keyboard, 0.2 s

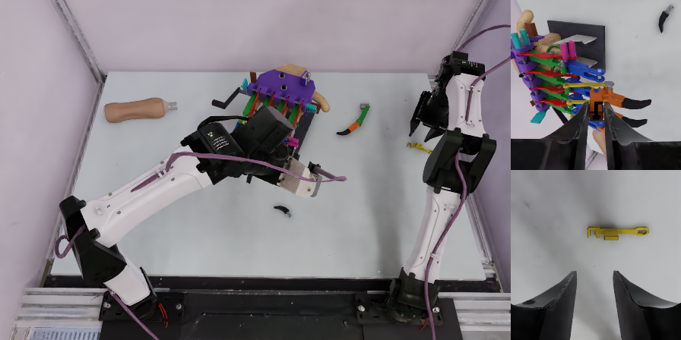R 458 881 636, 2 99 17, 90 5 -44, 37. L 23 685 435, 46 79 40, -34 58 -74, 13. Camera 958, -1 86 51, 100 1 0

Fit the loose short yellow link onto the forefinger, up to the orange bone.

R> r1 s1 x1 L> r2 x13
